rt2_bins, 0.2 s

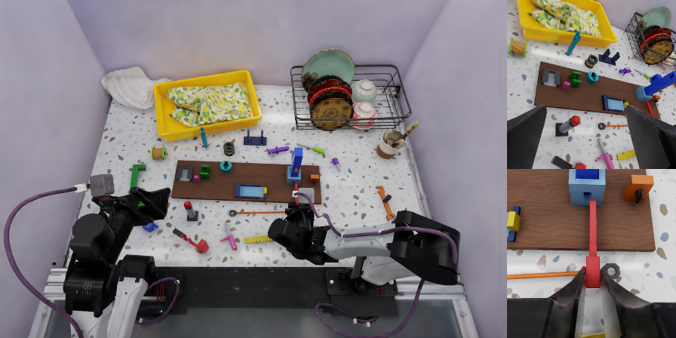R 210 -133 45, 91 -6 -42, -4 -100 5, 14. L 169 255 257, 96 -19 -19, -8 -88 47, 85. Camera -159 8 966, 49 -1 -87, 0 -100 1

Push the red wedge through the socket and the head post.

0 128 128 128 128 128 128 255 128 128 128 128 128 128 0
